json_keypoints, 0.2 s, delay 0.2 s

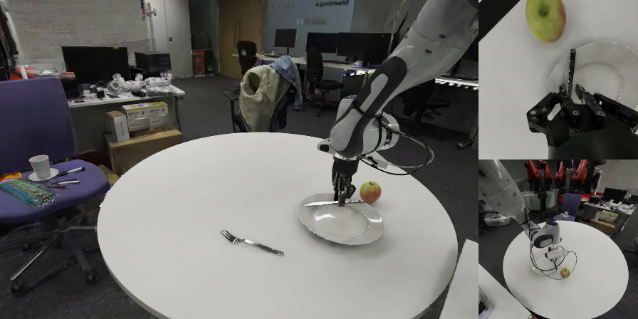R 491 -218 40, -1 0 -100, -74 67 0, 30. Camera 179 568 566, 63 -64 -43, -72 -70 0
{"arm": {"points": [492.5, -217.6, 160.4, 510.0, -234.8, 40.3, 472.7, -201.3, 40.5]}}

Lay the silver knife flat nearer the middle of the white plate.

{"arm": {"points": [492.9, -218.6, 158.3, 510.7, -235.8, 38.2, 473.0, -202.0, 38.4]}}
